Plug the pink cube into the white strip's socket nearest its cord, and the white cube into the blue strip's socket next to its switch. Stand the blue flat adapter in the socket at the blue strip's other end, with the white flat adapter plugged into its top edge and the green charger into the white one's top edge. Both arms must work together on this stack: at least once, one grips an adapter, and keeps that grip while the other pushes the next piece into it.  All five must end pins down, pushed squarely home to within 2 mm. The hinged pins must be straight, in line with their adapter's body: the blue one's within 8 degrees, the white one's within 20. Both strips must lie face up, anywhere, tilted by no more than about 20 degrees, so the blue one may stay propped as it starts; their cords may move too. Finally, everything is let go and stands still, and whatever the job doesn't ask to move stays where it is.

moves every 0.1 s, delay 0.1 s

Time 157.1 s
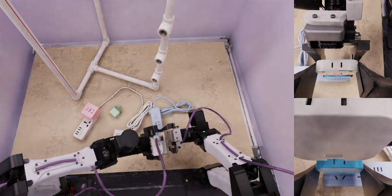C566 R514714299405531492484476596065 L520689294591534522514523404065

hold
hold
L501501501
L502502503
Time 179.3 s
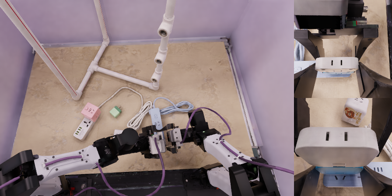C566 R514714298405530491484477596065 L516701296588542521513521403075

R500501500500500500525 L516471500504502489500
R500501500500500500521 L524459502506502483500
L528454503507503481500
L529453503507503480500
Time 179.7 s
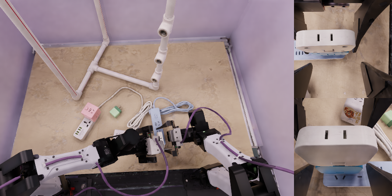C566 R514714298405530491484477596088 L511708294582554520512518402085

L528453504507502480500
L528453505507502480500
R509493500 L517445503507502481500
R519485500 L504440500506502483500
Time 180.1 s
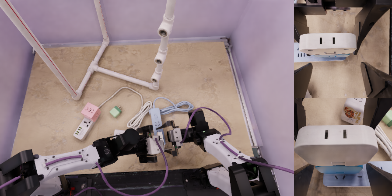C566 R514714298405530491484478596088 L512706295583551521512519403085

R526477501 L490439501504500487500
R527470498501497501500 L479447503502498492500
R517478489499495502500 L472470512498493502500
R507485483498494502500 L468489522494489510500
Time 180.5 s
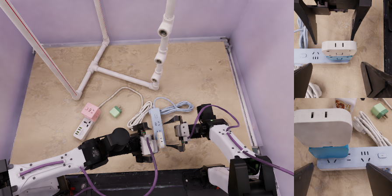C566 R522710303405532496488477597088 L509691294588543523515521403085

R498489483499495503500 L468501528491487514495
R497490490500496503500 L467508531490485516494
R497490496501498503500 L467512532490485516493
R497490498501498503500 L468515533490484517500
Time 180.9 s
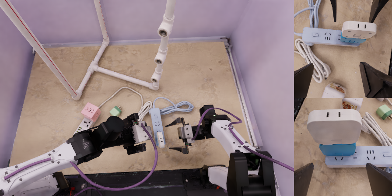C566 R524709300406532492485478596088 L498690302578556529524515404080

R497491500 L469520534489484517494
R498493501 L470522535489484518500
R499497500 L471521535489484517494
L472521535489484516500
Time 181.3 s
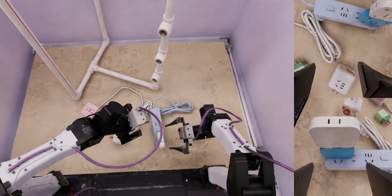C566 R523706299405530491484477596088 L488695311561573531537509407074

L472522535489484516495
L472523534489484516500
L472524534489484516500
L473525534489484515500
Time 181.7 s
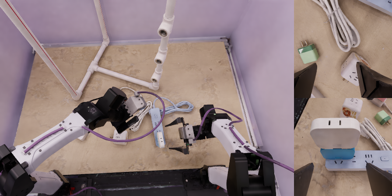C566 R523706299405529491484477596088 L479702321543586528550503413069

L474525532489485514500
L477523528490487513500
L481520523492489511500
L488513515496493507500
